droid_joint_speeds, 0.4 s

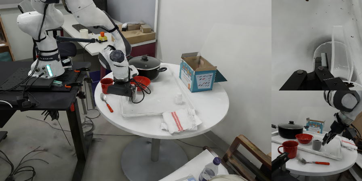R joints -49 38 22 -124 21 151 -125, 492 -167 82, 9 41 -91, -97 24 1, 49. Camera 570 -1215 767, -2 85 -53, 100 3 1

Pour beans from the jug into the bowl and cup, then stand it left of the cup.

[-0.01, 0.00, 0.00, 0.00, 0.00, 0.00, 0.01, 0.45]
